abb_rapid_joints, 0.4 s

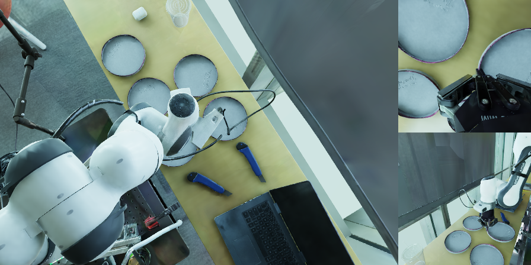R joints -1 47 11 -116 -22 161 -88, 553 123 45, 1 1 -100, -90 -44 -1, 3. Camera 500 -61 1185, 7 12 -99, 87 -49 0
MoveAbsJ [-0.8,46.7,10.7,-115.9,-22.4,161.3,-88.5], vmax, fine, tool0;
g_MoveTo 3.1;

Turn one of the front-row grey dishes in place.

MoveAbsJ [-1.9,46.7,13.5,-117.4,-30.3,160.6,-102.1], vmax, fine, tool0;
g_MoveTo 0.4;
